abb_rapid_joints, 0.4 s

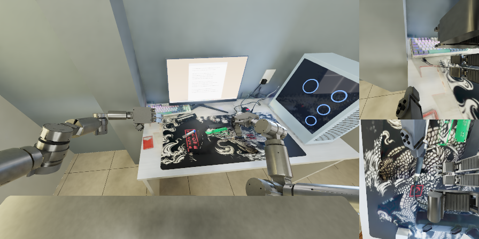R joints -70 110 -79 89 0 -48 137, 565 -408 40, -28 -10 -95, -91 34 23, 60, tips -59 -58 142, -74 -125 141, -52 -146 140, -6 -90 64. L joints -139 -87 -157 2 -21 -75 -12, 613 196 75, 38 22 -90, 57 -82 4, 94, tips -60 62 142, -80 167 130, -58 193 128, -11 105 32. Torso joints 28. Base. Camera 57 -1 686, 69 -1 -72, 0 -100 1
T_ROB_R: MoveAbsJ [-70.0,110.0,-78.9,89.4,-0.3,-48.3,137.4], vmax, fine, tool0;
T_ROB_R: g_MoveTo 59.6;
T_ROB_R: Set_thumb [-59.5,-57.9,142.1];
T_ROB_R: Set_index [-74.5,-125.3,141.0];
T_ROB_R: Set_middle [-51.9,-146.4,140.1];
T_ROB_R: Set_ring [-5.6,-89.9,63.8];
T_ROB_L: MoveAbsJ [-138.9,-86.8,-157.4,2.3,-21.0,-74.7,-11.9], vmax, fine, tool0;
T_ROB_L: g_MoveTo 93.7;
T_ROB_L: Set_thumb [-60.3,62.4,141.7];
T_ROB_L: Set_index [-79.8,166.5,130.3];
T_ROB_L: Set_middle [-58.1,193.0,128.3];
T_ROB_L: Set_ring [-10.9,104.6,32.5];
Set_torso [27.9];
Set_base [0.0,0.0,0.0];

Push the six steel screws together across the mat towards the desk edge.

T_ROB_R: MoveAbsJ [-69.6,103.1,-80.2,88.3,10.2,-50.2,132.9], vmax, fine, tool0;
T_ROB_R: g_MoveTo 61.1;
T_ROB_R: Set_thumb [-59.2,-58.4,141.7];
T_ROB_R: Set_index [-74.9,-126.0,141.4];
T_ROB_R: Set_middle [-52.0,-146.5,140.1];
T_ROB_L: g_MoveTo 95.5;
T_ROB_L: Set_thumb [-60.2,63.2,141.3];
T_ROB_L: Set_index [-79.3,165.7,130.3];
T_ROB_L: Set_middle [-58.0,192.8,128.4];
T_ROB_L: Set_ring [-11.0,104.6,32.3];
Set_base [-0.1,-0.2,0.0];
